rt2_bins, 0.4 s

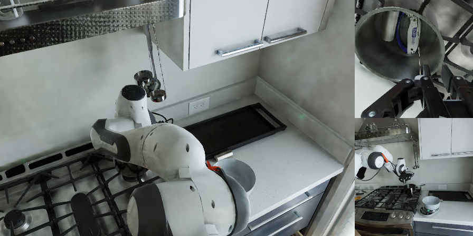R 762 224 215, 29 23 -93, -80 59 -10, 22. Camera -50 46 1035, 76 -3 -64, -4 -100 0

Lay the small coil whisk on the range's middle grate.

0 135 133 127 128 128 128 191
